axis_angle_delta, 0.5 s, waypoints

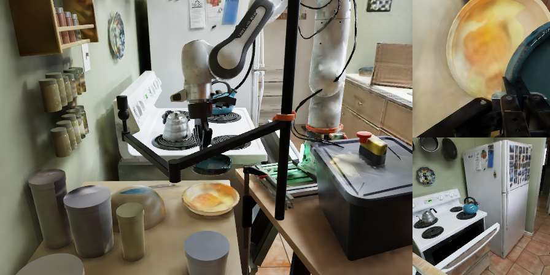R -91 475 153, -29 -2 -96, -95 -7 29, 6. Camera -999 714 559, 90 -24 -35, -26 -97 0

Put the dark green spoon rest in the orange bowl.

position: 0.5 -0.3 -6.3; rotation: -0.58 0.81 -0.08 0.3; gripper: 0.0
